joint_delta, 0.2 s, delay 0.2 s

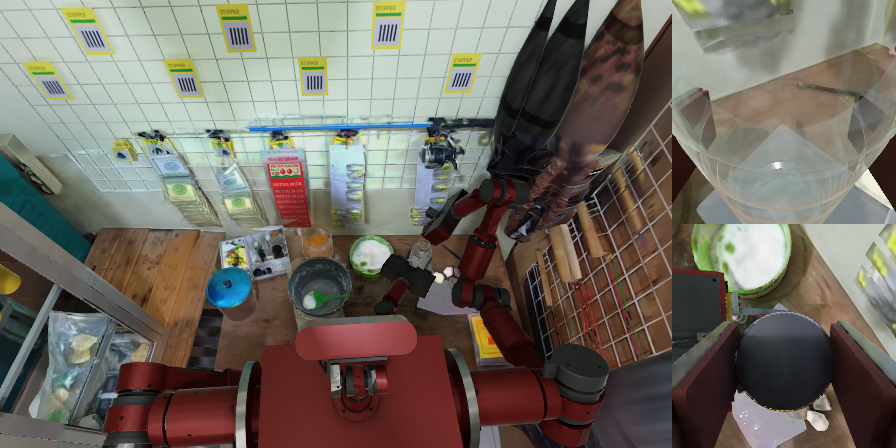R joints 148 -91 -77 -93 11 138 -50, 510 -275 268, 24 29 -93, 79 -62 0, 38. L joints -92 -135 138 -45 82 29 -62, 507 -270 98, 75 -54 -37, -59 -81 -1, 63. Camera -113 20 1267, 55 -1 -83, -6 -100 -3

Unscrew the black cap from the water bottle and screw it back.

R514500503499499512503462 L500500500500500500500460
